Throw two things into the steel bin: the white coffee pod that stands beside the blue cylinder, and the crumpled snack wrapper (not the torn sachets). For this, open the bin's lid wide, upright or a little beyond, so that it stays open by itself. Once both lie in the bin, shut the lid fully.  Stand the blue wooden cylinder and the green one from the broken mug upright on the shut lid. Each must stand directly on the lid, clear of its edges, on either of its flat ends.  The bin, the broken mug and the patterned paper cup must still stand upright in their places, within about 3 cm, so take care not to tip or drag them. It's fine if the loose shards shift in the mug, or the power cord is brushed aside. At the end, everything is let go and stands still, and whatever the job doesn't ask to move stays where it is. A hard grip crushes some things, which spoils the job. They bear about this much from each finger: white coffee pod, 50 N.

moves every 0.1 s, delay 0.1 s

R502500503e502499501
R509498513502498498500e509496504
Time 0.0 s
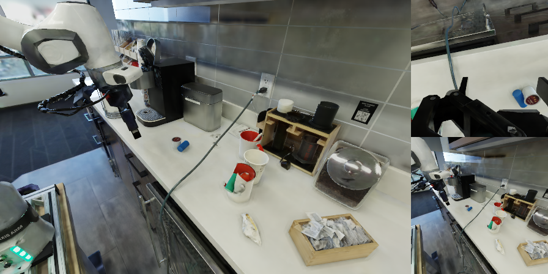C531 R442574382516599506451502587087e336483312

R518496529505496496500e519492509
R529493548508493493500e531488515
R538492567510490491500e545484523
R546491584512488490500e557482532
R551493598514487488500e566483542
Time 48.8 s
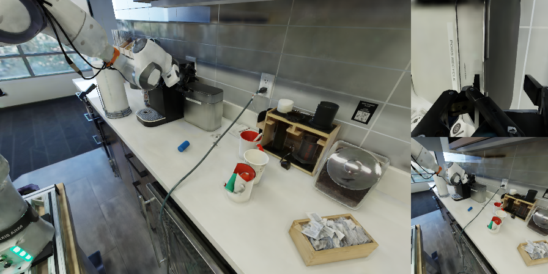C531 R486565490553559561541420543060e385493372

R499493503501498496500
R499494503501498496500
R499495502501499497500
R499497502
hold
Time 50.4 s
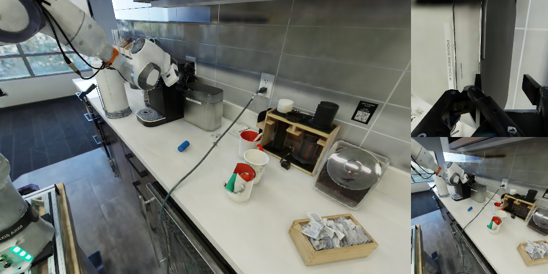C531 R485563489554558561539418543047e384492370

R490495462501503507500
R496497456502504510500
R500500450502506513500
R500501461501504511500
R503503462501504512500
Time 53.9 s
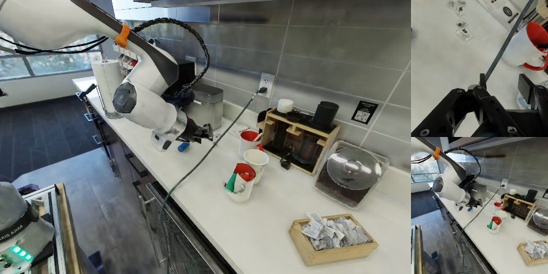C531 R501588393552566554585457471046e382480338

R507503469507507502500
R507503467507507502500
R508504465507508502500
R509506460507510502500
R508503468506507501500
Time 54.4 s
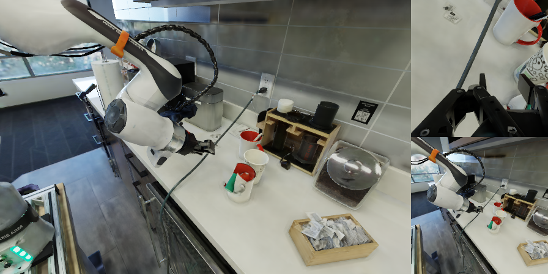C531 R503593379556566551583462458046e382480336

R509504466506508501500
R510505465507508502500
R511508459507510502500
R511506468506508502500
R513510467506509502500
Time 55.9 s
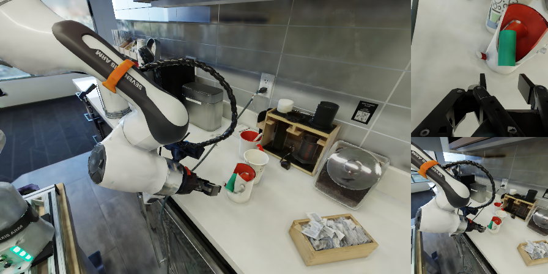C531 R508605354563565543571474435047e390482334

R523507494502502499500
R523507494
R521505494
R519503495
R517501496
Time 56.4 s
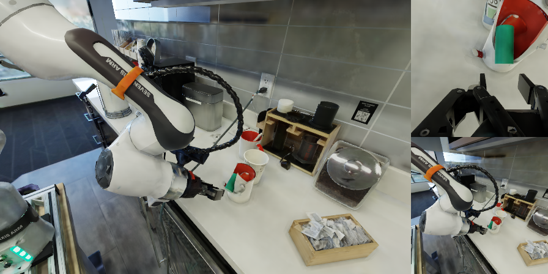C531 R510607353563565542570475434047e394484335

R516499496
R515499497
R513499497
R509501498
R504502500
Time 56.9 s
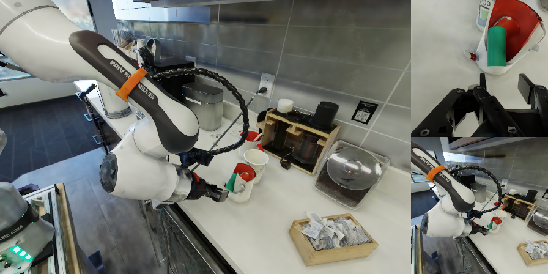C531 R514607351564563543570475433047e395484335

R501501502
R499500503
R498499502
R498499500
R498499499
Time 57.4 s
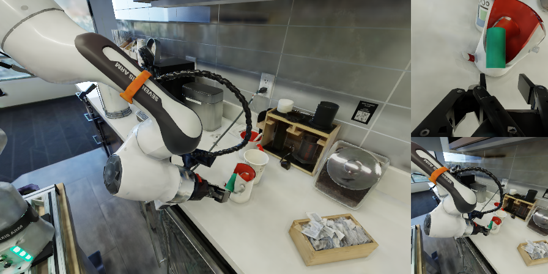C531 R515607352564563543570475433047e397485336

R498499499
R498499499
R498499500
R498499500
R498499500
R503504504
R507509507
R508509507
R511512508
R513514507
R514514507
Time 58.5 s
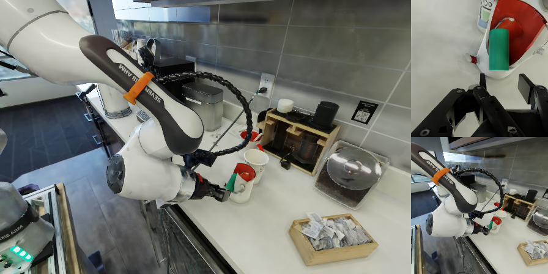C531 R516609354564563544570475433047e398486336

R514514507
R513513507
R513512507
R513511507
R512511507
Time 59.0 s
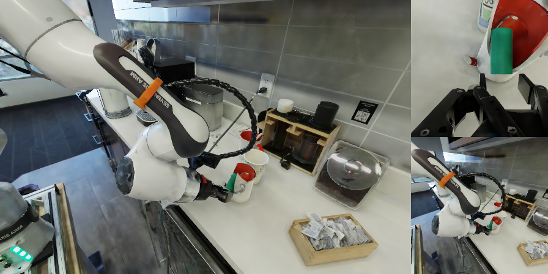C531 R518612356564564543570475433047e402488338

R510509506
R508507504
R507506504
R506504503
R505504503500500500460
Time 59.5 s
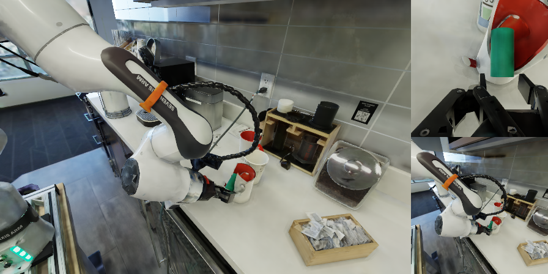C531 R520613356564564543570475433047e404489339

R505504503500500500460
R504504503500500500460
R503503502500500500466
R501503501500500500470
R500503500500500500470
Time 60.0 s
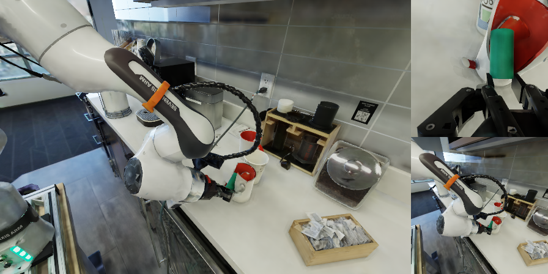C531 R521613357564563543570475433030e405490339

R499503499500500500470
R499503499
R499503499
R498503499
R498503499
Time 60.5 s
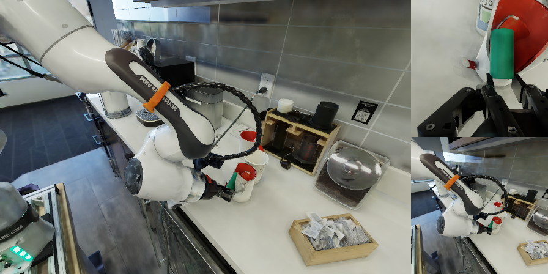C531 R521613357565563543570475433030e404489339

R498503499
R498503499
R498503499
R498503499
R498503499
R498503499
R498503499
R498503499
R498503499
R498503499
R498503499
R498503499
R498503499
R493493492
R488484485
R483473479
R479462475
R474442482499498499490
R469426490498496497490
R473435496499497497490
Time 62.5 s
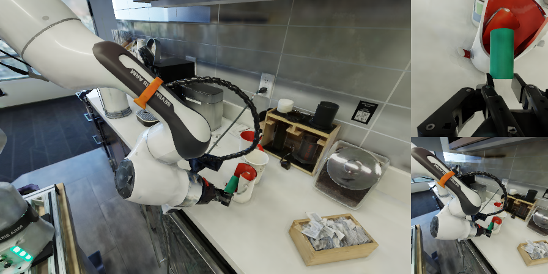C531 R518607350563565543572473436030e399486337

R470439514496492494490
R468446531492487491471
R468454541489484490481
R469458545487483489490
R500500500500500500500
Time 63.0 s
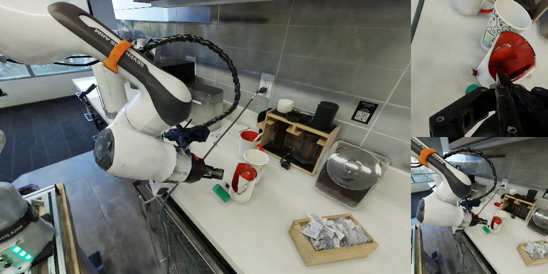C531 R511592361562562547577461449000e387481334

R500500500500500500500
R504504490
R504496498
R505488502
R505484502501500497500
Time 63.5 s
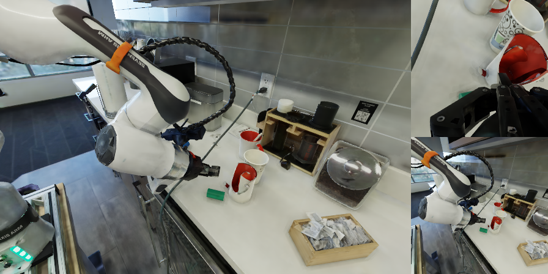C531 R510596360561565546578463450000e386481334

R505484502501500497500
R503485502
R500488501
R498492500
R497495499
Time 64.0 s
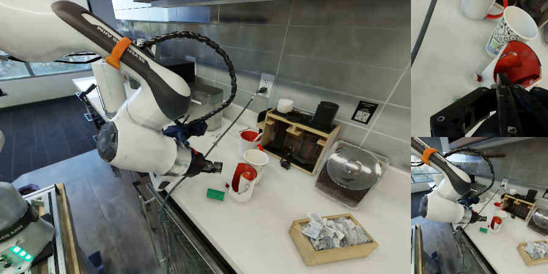C531 R512592361562563547577461450000e386481334

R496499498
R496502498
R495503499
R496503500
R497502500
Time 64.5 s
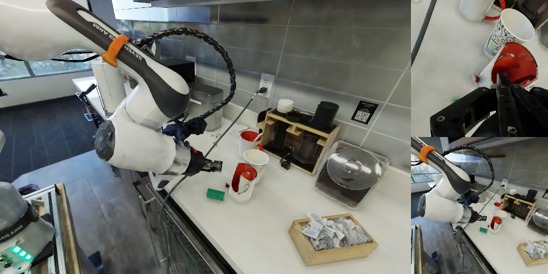C531 R511592361562562547577461449000e385480334

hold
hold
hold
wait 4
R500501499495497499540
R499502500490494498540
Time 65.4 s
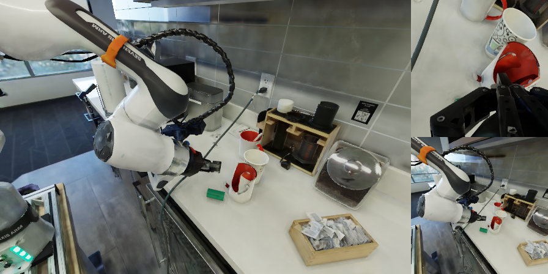C531 R511592361562562547577461450003e385480334

R497503500483490497540
R496504500479487497540
R496503502477485497534
R496503502476484497525
R496504502475483497516
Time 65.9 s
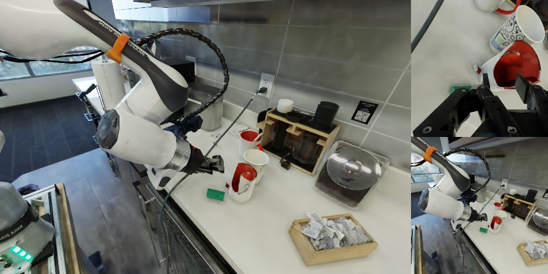C531 R510593360559570541581448473048e384480334

R496504502476483497507
R495505502476483498500
R495505502477483499500
R495505502478483499500
R495504503478483500500
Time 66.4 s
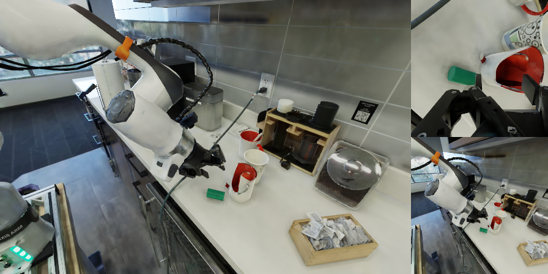C531 R508595360552579532581442509056e384480335

R495504503482486500500
R495503503485489500500
R496502503488491500500
R496502502489491500500
R496502502487489501500
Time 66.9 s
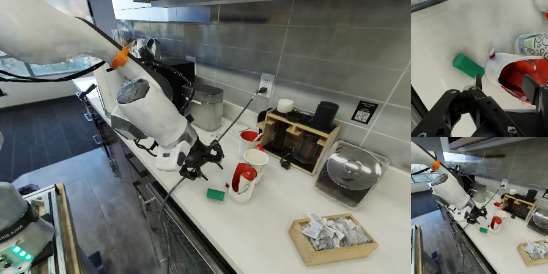C531 R507596361548585524577447535056e384480335

R496503500484486501500
R495504500482484502500
R494505499482482503500
R493506498482481504500
R494506497481481505500
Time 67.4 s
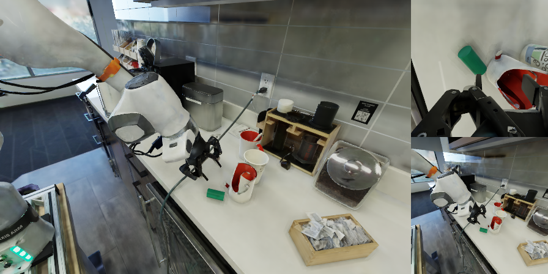C531 R506597361544589515566457562056e383480334

R495506497481481506500
R497505497481481507500
R500506497481481507500
R502506497481480507500
R504511496481479508500
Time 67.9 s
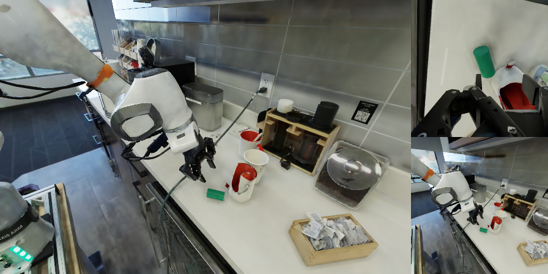C531 R502599361536593505549477584056e384480334

R506517497480478508500
R509522498484483507500
R512524500488488506500
R513524501492492504500
R513521500493494504500
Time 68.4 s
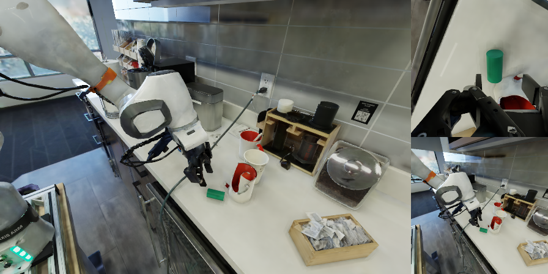C531 R502604360530595497534492594056e387481336

R512517500494495503500
R512515500494496502500
R512514500495496502500
R512514500495497501500
R512512500496497501500
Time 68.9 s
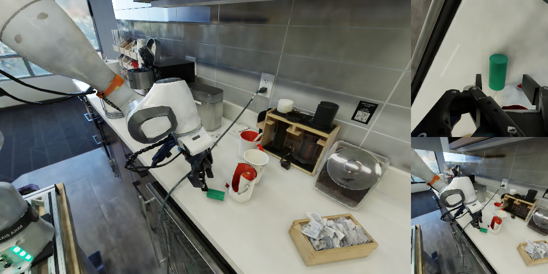C531 R503609359528596495530496595056e391483337

R511509501496498501500
R511507501496498500500
R510505501497498500500
R510504501497498500500
R510504501497499500500
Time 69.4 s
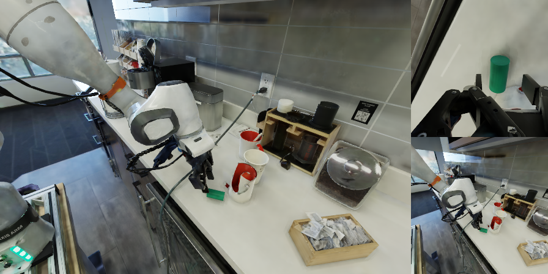C531 R504610359528596494529497596056e393484338

R509504501
R506504500
R503503500
hold
R498499499
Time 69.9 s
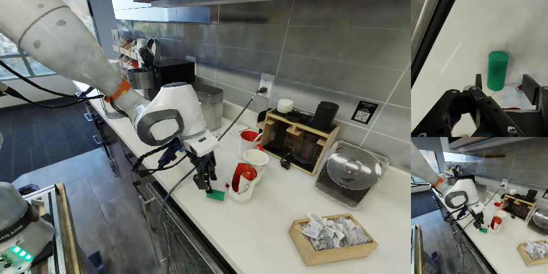C531 R506612360528596493527499596056e395485339

R497498499
R497498499
R497498499
R497498500
R497498500
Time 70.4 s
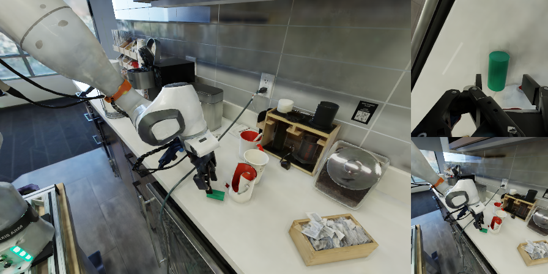C531 R506612360528596492529500596056e396485340

R498498500
R498498500
R501506499
R503514499
R503516499
R506521499500499500500
R508522500
R511522500
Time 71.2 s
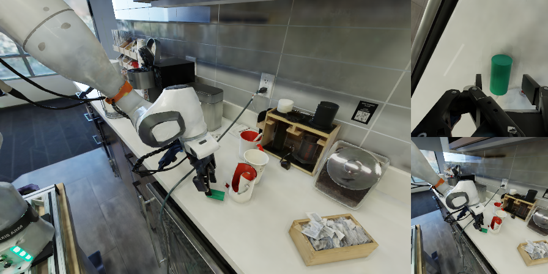C531 R505615359526596491529501596056e397486340

R513520501
R514518501502498498500
R514517502502498498500
R514516501502498498500
R514516501502498498500
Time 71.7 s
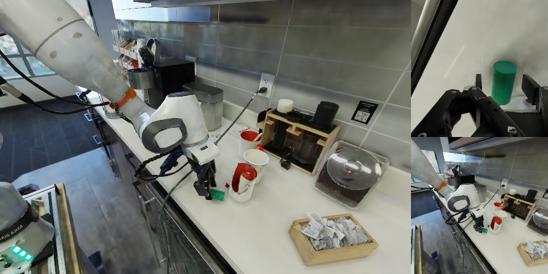C531 R506619359526596491528502596056e400487341

R514515501502498498500
R513512500502498498500
R512510500502499498500
R511508500502499498500
R510507501502499498500
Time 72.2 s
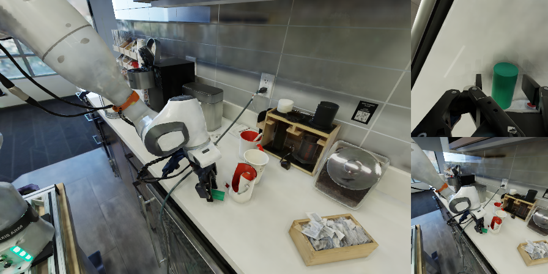C531 R507621359526596491528502596056e402489342

R510507501502499498460
R510507501502498498460
R508507500502499498460
R506506500501499499460
R503503501501499499467
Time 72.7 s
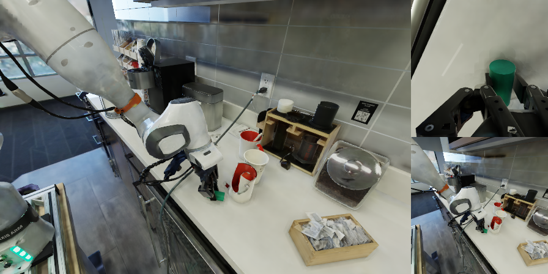C531 R509622359528596492528500596030e403489342

R500501501500499500470
R500501501500499500470
R500501501500499500470
hold
hold
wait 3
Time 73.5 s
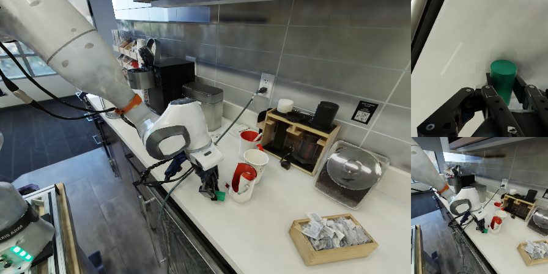C531 R510622359528596492527500596030e403489342

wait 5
R495484507503502500490
R491467514506504501490
R485451527513508501490
R478438537517512502490
R472435542520514504490
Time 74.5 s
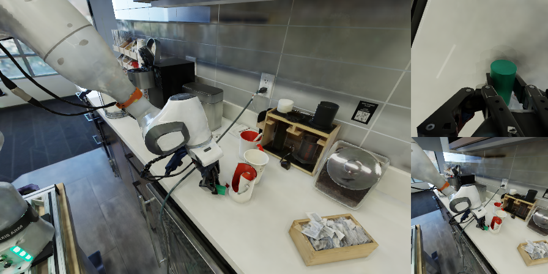C531 R510615366529596501534489594030e400487341

R467438544521515506490
R466444545522515507490
R467450545522514508490
R470455546521514509490
R473457549521514510490
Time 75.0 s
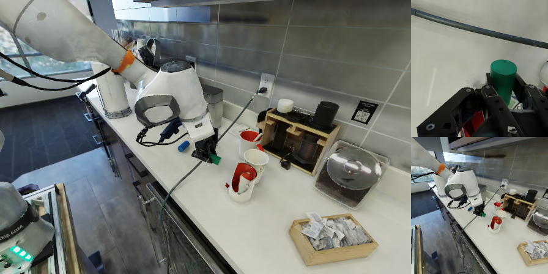C531 R505596385527593524552465578030e389482339

R477460548520513510490
R482462548519513511490
R484467543517511510490
R486468542516511510490
R487469543516511511490
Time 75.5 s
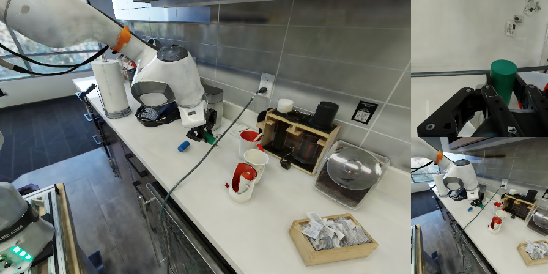C531 R502586401525588541565454560030e386481339

R488470542515510511490
R489469544516509512490
R490470546516509512490
R491472544515509512490
R493473546515509513490
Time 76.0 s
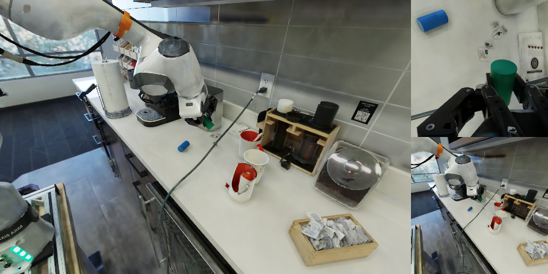C531 R501577416522581555575450543030e386481341

R493474547516509513490
R494475546516508513490
R495475547516508514490
R495474548516507514490
R496474547515507514490
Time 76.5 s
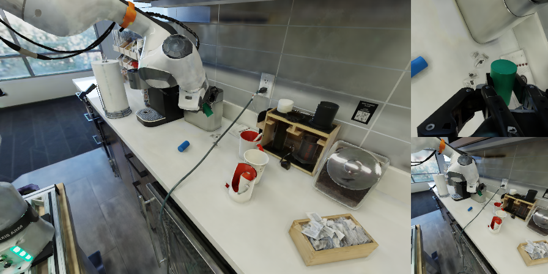C531 R501569432520571567585453525030e388483343

R496474548515506514490
R496473550516506515490
R496474548515506515490
R496474549515506515490
R497473550516505516490
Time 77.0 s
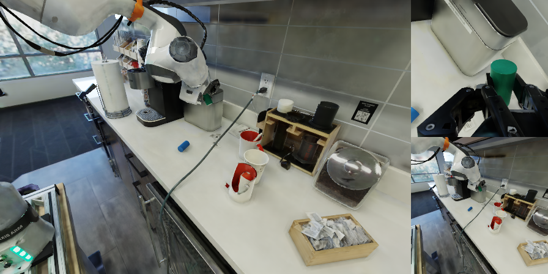C531 R502562447518561577592461509030e392485347

R497473549515504515490
R498473550516504515490
R498473551516504516490
R497474551515503516490
R498476552515503516490
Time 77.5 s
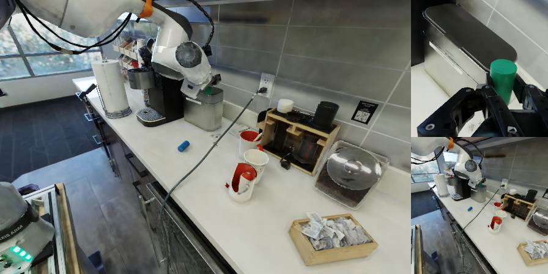C531 R503556463516548586597475496030e397488351

R500476553515502516490
R501477553515502516490
R503484552514501515490
R505491549512500513490
R505496544510500511490
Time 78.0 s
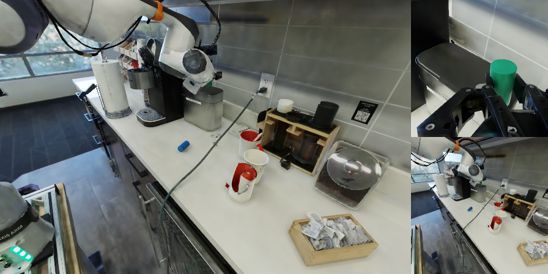C531 R504552479514536592599490489030e403494357

R505497538509499510490
R503495532507499508490
R501496524505499506490
R498496518504498505490
R496497514503498504490
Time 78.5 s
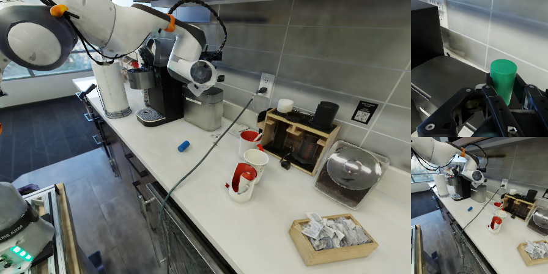C531 R508556487513530594599497487030e409501361

R495497513502498503490
R494497512502498503490
R493497512502498503490
R493497511502498502490
R493495510502498502490
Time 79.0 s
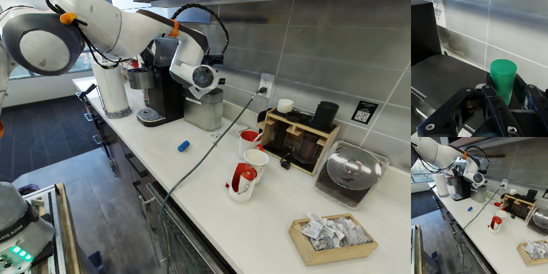C531 R509559489513530595599500487030e411503363

R492492510502498501490
R492490509502497501490
R492489509501497500490
R492489509501497500490
R491489508501497500490
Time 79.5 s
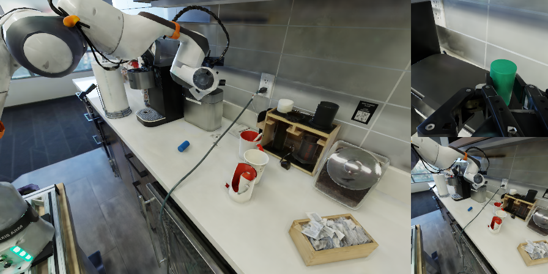C531 R509559489513529595599500487030e412504363

R492491507
R494494504
R497497500
R499499498
R500500497
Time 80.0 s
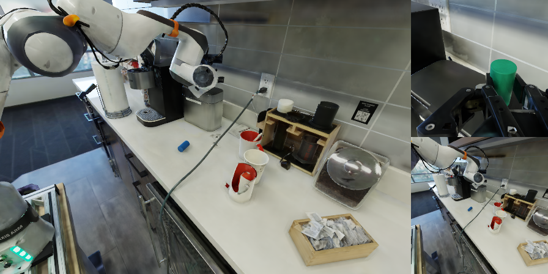C531 R507557492510528595599499489030e411504364

R499500498
R498500498
R498500499
R498499499
hold
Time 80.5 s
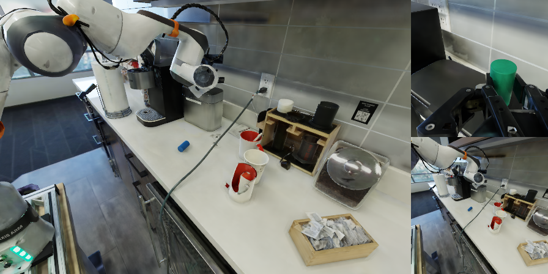C531 R507557491510528595599500489030e411504364

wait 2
R499502499
R499502499
R499502499
R499505499
R499508499
R499511499
